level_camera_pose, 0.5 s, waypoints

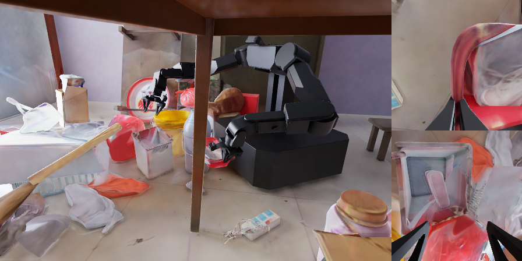R -256 378 1346, -27 90 -34, -71 -43 -56, 77. L 129 488 955, -22 94 25, -36 -32 87, 4. Camera 731, 0 34 94, 100 0 0
R436595587473590466429457444077 L532622489478594525464468587004

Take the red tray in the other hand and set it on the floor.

R436595586472590467429458443078 L542654469490596525468473591000
